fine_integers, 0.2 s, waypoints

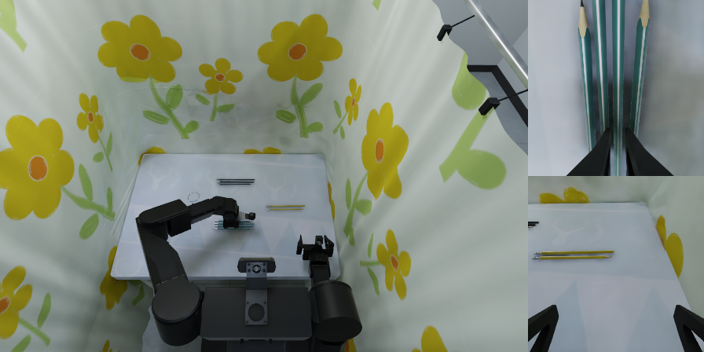R 330 -227 104, 94 0 -35, 0 -100 -1, 99. L 424 121 20, -1 0 -100, -100 0 1, 12. Camera -105 -10 1269, 54 -1 -84, 0 -100 1
33022,-22681,10376,-25765,129,-17786,9891,42441,12139,2004,22197,-22143,-19,1202

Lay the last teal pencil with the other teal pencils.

33029,-22673,10365,-25754,146,-17774,9885,42603,12601,3686,22249,-22123,-34,1477
